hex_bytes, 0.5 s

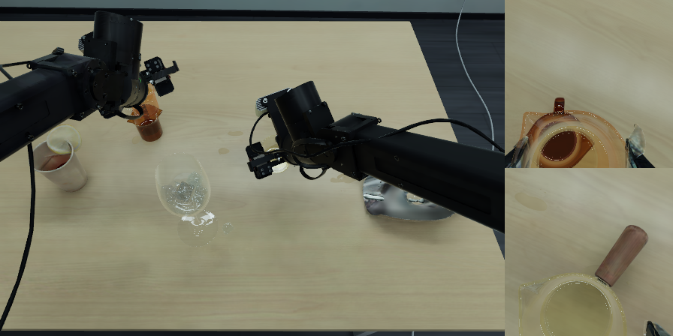R 54 542 382, -25 81 54, 91 -1 42, 81. L -210 457 458, -12 71 69, 92 -19 35, 58. Camera 600, 0 85 53, 100 0 0

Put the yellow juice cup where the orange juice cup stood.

7C78048998018017FE12E800800800800800800733
